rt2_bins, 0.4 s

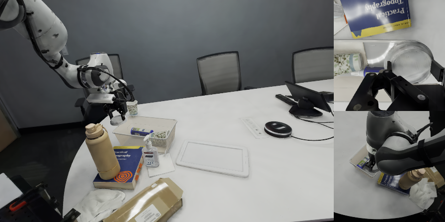R 642 167 191, 3 0 -100, -26 97 -1, 70. Camera 118 -541 634, 72 52 -46, 54 -84 -10

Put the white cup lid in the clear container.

0 159 104 116 128 126 126 168
